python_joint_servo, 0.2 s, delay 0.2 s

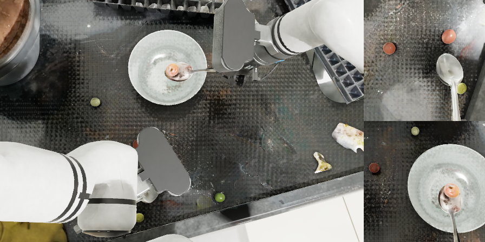R joints 30 96 -90 -88 -123 -93 131, 369 -184 109, 16 31 -94, 96 -28 7, 10. L joints -127 -93 10 -107 66 -32 -33, 165 61 100, -2 11 -99, -95 -31 -1, 13. Camera 144 -33 873, 19 -7 -98, -25 -97 2
right.servo_j([0.522, 1.677, -1.566, -1.536, -2.150, -1.620, 2.292])
right.gripper.move(0.010)
left.servo_j([-2.217, -1.622, 0.181, -1.864, 1.151, -0.560, -0.576])
left.gripper.move(0.013)

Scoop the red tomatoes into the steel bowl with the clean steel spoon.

right.servo_j([0.735, 1.679, -1.640, -1.460, -2.216, -1.742, 2.429])
right.gripper.move(0.000)
left.servo_j([-2.217, -1.622, 0.182, -1.866, 1.153, -0.558, -0.576])
left.gripper.move(0.000)
